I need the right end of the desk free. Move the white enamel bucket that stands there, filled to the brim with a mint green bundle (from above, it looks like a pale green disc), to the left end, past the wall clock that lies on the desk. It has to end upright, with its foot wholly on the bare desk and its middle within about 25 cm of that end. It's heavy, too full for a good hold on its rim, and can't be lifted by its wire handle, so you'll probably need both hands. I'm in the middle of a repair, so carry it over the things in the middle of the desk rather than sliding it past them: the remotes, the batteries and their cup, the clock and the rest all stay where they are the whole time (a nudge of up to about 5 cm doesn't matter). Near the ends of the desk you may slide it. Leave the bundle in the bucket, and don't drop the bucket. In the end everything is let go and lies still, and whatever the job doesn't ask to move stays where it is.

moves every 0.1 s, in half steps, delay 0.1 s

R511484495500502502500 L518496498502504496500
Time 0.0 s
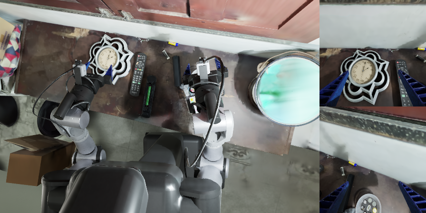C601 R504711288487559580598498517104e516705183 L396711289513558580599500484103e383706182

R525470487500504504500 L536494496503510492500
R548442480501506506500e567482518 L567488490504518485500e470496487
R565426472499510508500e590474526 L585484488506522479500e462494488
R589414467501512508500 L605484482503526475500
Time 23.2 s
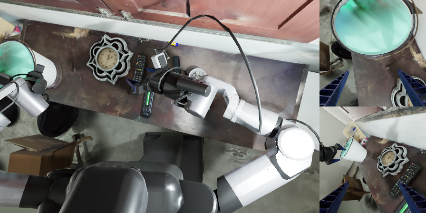C601 R442690274415539535552572546104e559646220 L329694268441576525540500592104e341604204

hold
hold
hold
hold
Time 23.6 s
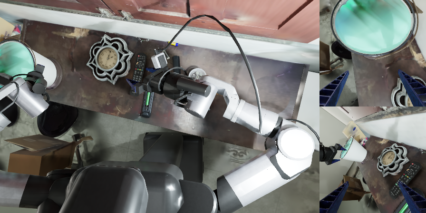C601 R442690274415539535552572546104e559646220 L329694268441576525540500592104e341604204

hold
hold
hold
hold
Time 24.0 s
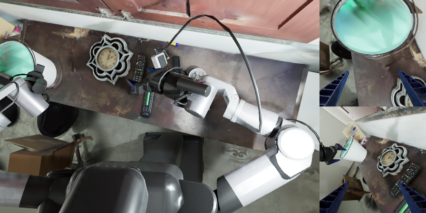C601 R442690274415539535552572546104e559646220 L329694268441576525540500592104e341604204

hold
hold
hold
hold
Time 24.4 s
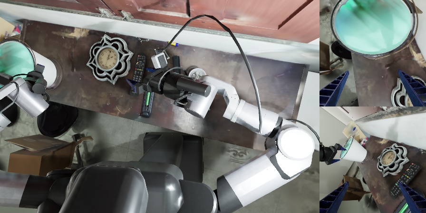C601 R442690274415539535552572546104e559646220 L329694268441576525540500592104e341604204

done
